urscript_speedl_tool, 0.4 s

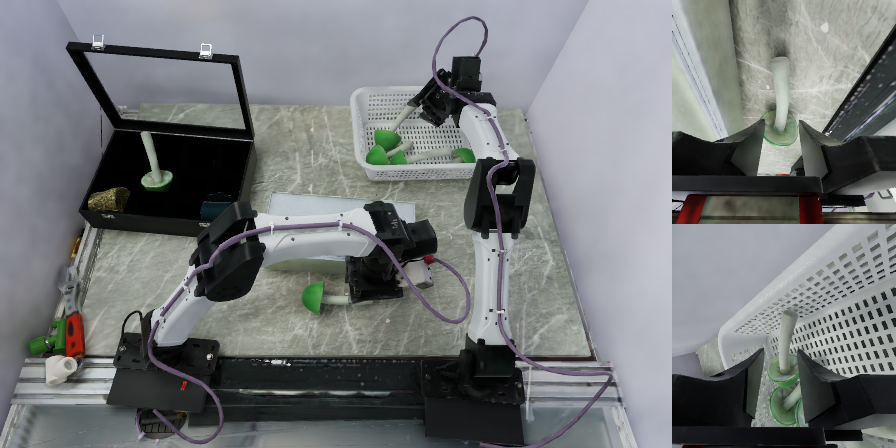R 229 827 820, -23 62 75, 73 62 -29, 41. L 58 858 336, 0 100 0, 12 0 -99, 43. Camera 939, 2 87 50, 100 -2 0

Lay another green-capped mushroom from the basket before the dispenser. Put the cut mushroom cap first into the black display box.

speedl(in_tool([-0.001, 0.002, 0.002, 0.00, 0.00, 0.00]), a=5) # right
rq_move(134) # right
speedl(in_tool([0.001, -0.001, 0.001, 0.00, 0.00, 0.00]), a=5) # left
rq_move(127) # left
